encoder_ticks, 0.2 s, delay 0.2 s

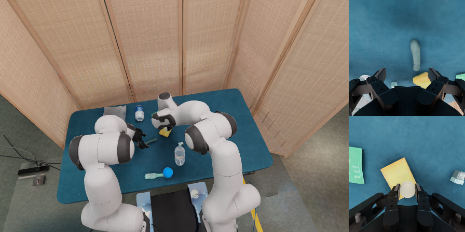R joints 13 33 10 -108 -6 139 38, 581 -8 74, -3 1 -100, -83 -55 2, 30. L joints -14 18 10 -135 -66 139 -94, 490 139 72, 6 -56 -83, 98 19 -6, 85. Camera -155 -14 1262, 57 -4 -82, -10 -99 -2
2195,2420,2159,817,1975,3631,2476,30,1892,2254,2161,508,1301,3631,974,85

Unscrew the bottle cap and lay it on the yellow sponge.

2206,2454,2146,851,1962,3645,2492,0,1863,2237,2175,482,1333,3725,904,85
